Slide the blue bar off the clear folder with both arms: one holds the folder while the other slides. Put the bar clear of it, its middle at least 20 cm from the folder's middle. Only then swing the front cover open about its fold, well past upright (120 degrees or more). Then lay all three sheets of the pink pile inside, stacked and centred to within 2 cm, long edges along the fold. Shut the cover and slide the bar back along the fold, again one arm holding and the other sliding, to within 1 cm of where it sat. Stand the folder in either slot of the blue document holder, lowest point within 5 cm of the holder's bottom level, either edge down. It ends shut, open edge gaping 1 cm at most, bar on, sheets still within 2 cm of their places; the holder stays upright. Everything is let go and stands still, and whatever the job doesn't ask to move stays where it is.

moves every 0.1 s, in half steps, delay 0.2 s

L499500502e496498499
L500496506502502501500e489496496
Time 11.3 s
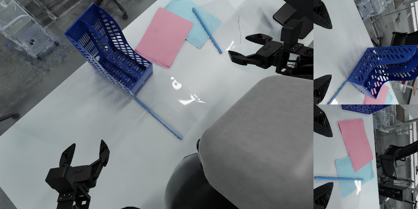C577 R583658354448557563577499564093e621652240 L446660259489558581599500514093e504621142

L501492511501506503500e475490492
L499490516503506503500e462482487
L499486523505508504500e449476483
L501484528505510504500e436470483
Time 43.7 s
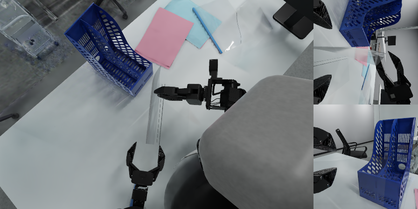C577 R505660301407534512534594496035e633648243 L499684258514518597599502485093e461614147

L504498512
L504498508500500500460
L501498503500500500460
L500498500500500500460
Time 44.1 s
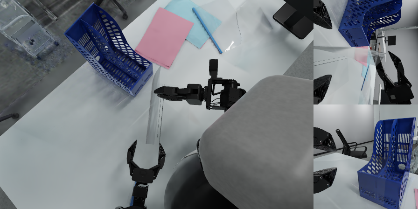C577 R505660301407534512534594496035e633648243 L499684260514518597599502485088e461615147

L500500500500500500460
L500498500500500500460
L500498500500500500460
L500500500500500500468
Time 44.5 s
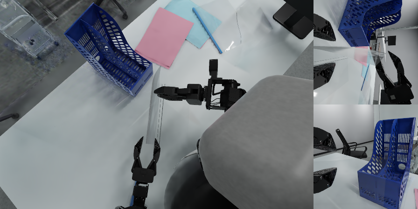C577 R505660301407534512534594496035e633648243 L499684260514518597599502485033e461615147

L500502500500500500482
hold
L501504498
L501504498
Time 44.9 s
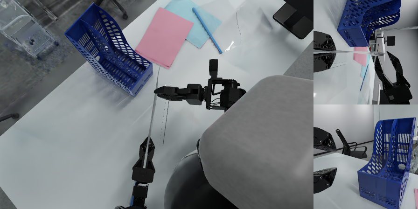C577 R505660301407534512534594496035e633648243 L499683261514517598599502486001e461615147

L501504498
L501504498
L501504498
L501504498
L501504498
L501504498
L501504498
L501504498
L501504498
R530498498 L501504498
R561496495 L501504498
R575502496 L501504498
R569512515498504493500 L501504498
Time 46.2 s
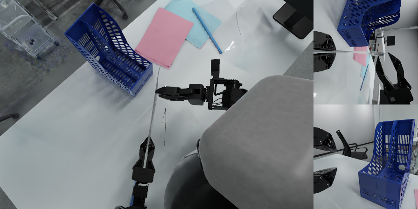C577 R511659300406533512533594496035e638645242 L499683261514517598599502485001e461615147

R565518532497506491500 L501504498
R552516534499506491500 L501504498
R540522545498506489500 L494504498497502491500
R536528556496506486500 L489504501496502480500
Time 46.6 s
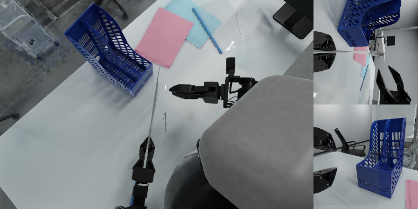C577 R522661305408538514537593493035e645640243 L499683261514517598599501485001e460615148

R536526569496508486500 L487504500497502478500
R536526569496508486500 L490504499495504477500
R536526569498508487500 L487506500495504477500
R536526569498508487500 L487506500495504477500
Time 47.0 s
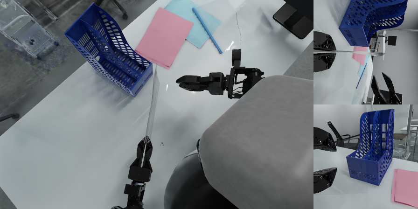C577 R528665316412545517544589489035e647639248 L496683261518517597598486484001e458615149

R537526567496508486500 L489506501495502477500
R536524569496510486500 L489508501495502477500
R536524569498510487500 L489508502497504478500
R537524567498508487500 L488508504497504478500
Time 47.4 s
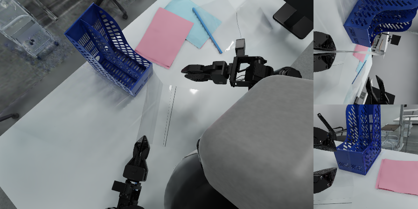C577 R534670328418553520551585484035e648639256 L494684262523516596594469483001e454614152

R538526570496508486500 L488510504495502477500
R536524569496508486500 L491510503494502479500
R535524567496508486500 L491510503494502479500
R535524565496508486500 L490512505495502477500
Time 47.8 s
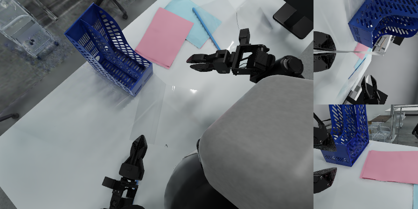C577 R541675341424561523557579479035e648638264 L492686262528515595587454482001e452615154

R535524565496508486500 L490512505495502477500
R535524567496508486500 L492506504498502487500
R535524567496508486500 L497500503
R535524567496508486500
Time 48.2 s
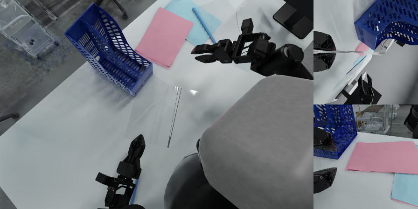C577 R548679354431568525563573474035e646637272 L490688263531514594579441482001e450615156

R533526566496508486500
R530528567496508486500
R526526560496506486500
R505532554493504483500
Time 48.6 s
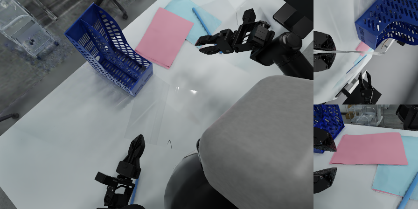C577 R554685368440576527568566467035e642635283 L491688263532514594579441482001e450615156

R484542554492504480500
R476532540492502485500
R469532530492502485500
R461538529491500482500
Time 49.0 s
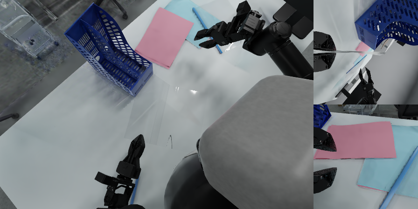C577 R553691376449583524574556463035e634635292 L490688263532514594579441482001e450615156

R450540523491498484500
R468524519495500490500
R478520516497500491500
R482524515496500488500
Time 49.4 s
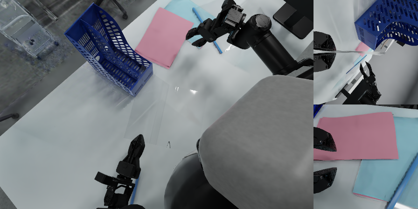C577 R545698381457588520579547461035e622635300 L490688263531514594579441482001e450615156

R477522513495500490500
R482516511496500492500
R489514509496500494500
R492512506497500495500
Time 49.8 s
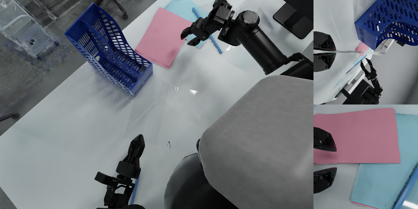C577 R541702383463591518582541459035e615634304 L490688263531514594579441482001e450615156

R494512504497500495500
R495512503
R496510505497500495500
R496508505
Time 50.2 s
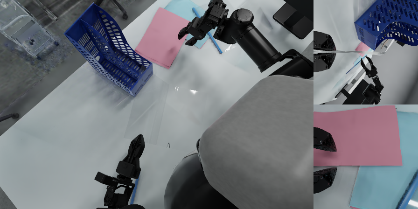C577 R539704384466593516583538459035e610632307 L490688263531514594579441482001e450615156

R494508504499500496500
R499508502
R500504500
R504502501
